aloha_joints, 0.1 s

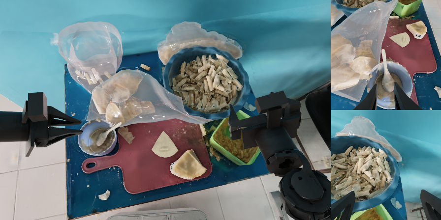R joints 31 -12 2 125 8 -27 0, 445 -246 168, 93 -1 -38, 12 -95 30, 89. L joints -7 48 -18 -110 11 17 56, 423 155 138, 14 -79 -60, -99 -17 0, 22. Camera 271 -24 569, 39 -5 -92, -7 -100 3
[-0.116, 0.830, -0.321, -1.919, 0.194, 0.296, 0.973, 0.25, 0.537, -0.218, 0.034, 2.175, 0.137, -0.463, -0.004, 0.99]

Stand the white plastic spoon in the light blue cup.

[-0.138, 0.898, -0.278, -1.970, 0.215, 0.334, 0.995, 0.25, 0.537, -0.218, 0.034, 2.175, 0.137, -0.463, -0.004, 0.99]
